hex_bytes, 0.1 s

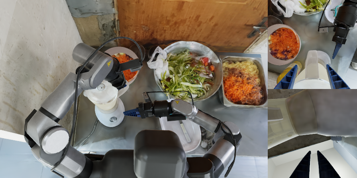R -30 1074 247, -98 19 -6, 19 96 -19, 12. L -40 832 346, 31 93 17, 33 6 -94, 54. Camera 1261, 1 94 34, 100 -1 0

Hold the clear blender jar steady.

7FF8938397EF7E5817E317E07F58857F87F87E174F
